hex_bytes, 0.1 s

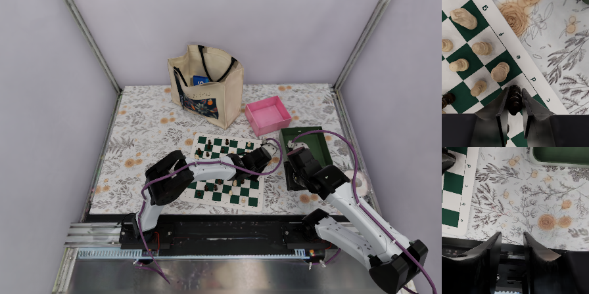R 243 833 333, -6 86 50, 99 -1 12, 29. L 125 928 419, 43 78 46, 73 0 -68, 15. Camera 964, -2 86 50, 100 2 0

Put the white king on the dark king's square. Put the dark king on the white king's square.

800800800800800800A8B7F38207F8800800800FE1
